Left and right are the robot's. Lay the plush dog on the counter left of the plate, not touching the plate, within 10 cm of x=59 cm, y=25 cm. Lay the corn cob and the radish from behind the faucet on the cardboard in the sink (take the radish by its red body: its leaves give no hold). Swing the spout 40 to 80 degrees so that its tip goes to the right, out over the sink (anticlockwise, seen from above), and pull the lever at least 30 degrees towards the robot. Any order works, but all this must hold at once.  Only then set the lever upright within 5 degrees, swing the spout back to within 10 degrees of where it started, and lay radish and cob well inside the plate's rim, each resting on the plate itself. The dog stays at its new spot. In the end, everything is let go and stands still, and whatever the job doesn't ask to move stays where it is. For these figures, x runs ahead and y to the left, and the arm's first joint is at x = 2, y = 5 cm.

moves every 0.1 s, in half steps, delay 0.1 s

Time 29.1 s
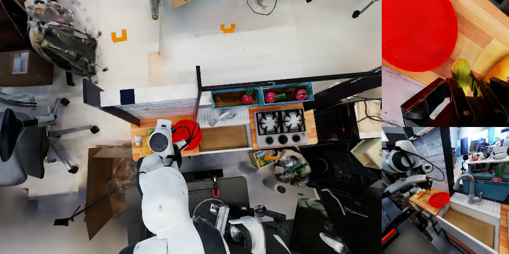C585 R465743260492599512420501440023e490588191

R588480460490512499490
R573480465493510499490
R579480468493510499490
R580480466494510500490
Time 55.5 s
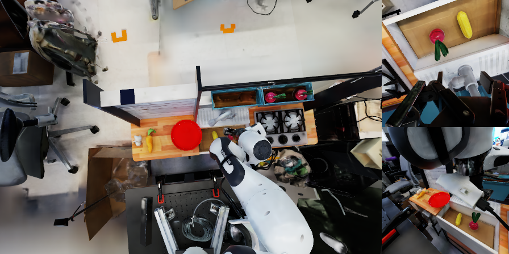C585 R553727266495596527404487526068e534580180

R420368489492552528500
R421374500492552528500
R430394519494552529500
R444412537494554529500
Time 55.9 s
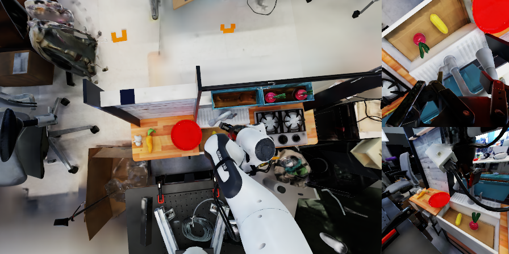C585 R545711268491595528414478546068e527569175

R458456546492546525500
R467492551493536520500
R475514544494526516500
R480536535494518513500
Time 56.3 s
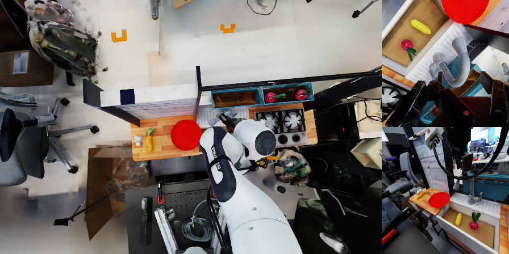C585 R538702276488595530428471563068e522566174

R485548527494512510500
R489550522495508509500
R491546519496506507500
R491538519498506506500
